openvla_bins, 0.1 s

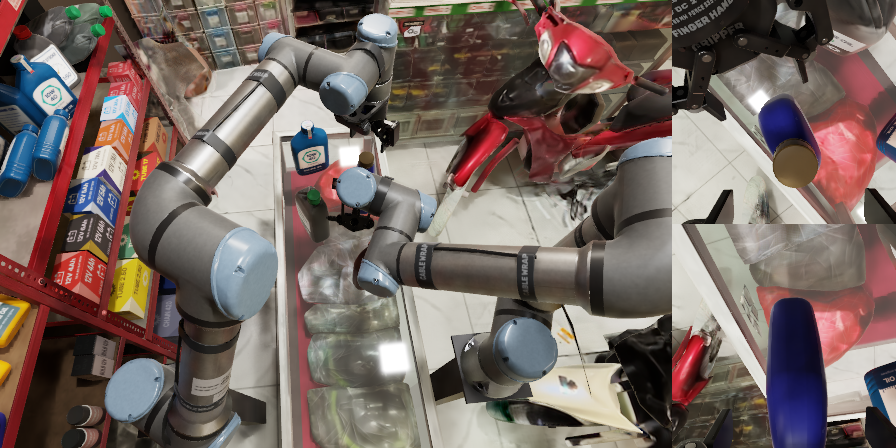R 72 -98 1023, 12 -10 99, -98 -15 10, 88. L 80 -204 976, 2 48 88, -82 -49 28, 87. Camera 1025, -2 -48 -88

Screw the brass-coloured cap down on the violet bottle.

128 128 128 128 128 128 255 128 128 128 128 128 128 255
